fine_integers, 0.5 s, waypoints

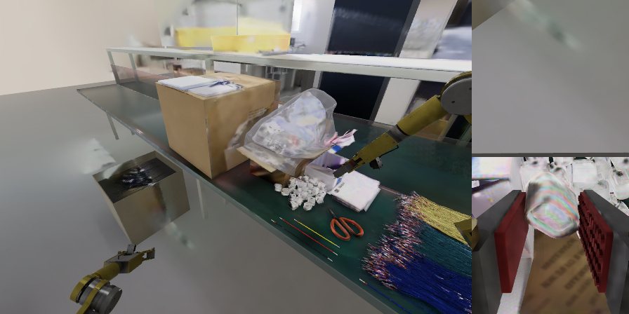R 585 -359 140, 37 33 -87, -63 78 3, 27. L 569 423 -274, 74 1 -67, 2 -100 1, 83. Base. Camera 52 -2 533, 85 0 -53, 0 -100 -1
58461,-35894,13993,-8793,25023,2652,2707,56852,42310,-27402,28650,390,12803,8300,0,0,0

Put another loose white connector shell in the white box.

68990,-41561,12798,-8377,22906,2397,1976,56848,42288,-27390,28647,386,12812,8300,1,0,7
